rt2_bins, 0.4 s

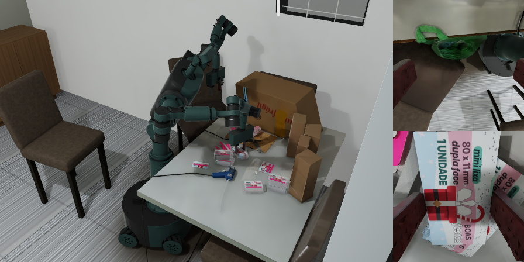R 544 -30 28, 0 0 -100, 73 69 0, 49. L 349 308 219, 2 -2 -100, -45 -89 1, 78. Base. Head -8 63. Camera 578 -1673 1271, -14 81 -56, 98 18 0

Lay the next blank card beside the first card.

0 127 128 134 127 128 129 118 128 128 128 128 128 128 24 128 128 128 128 128
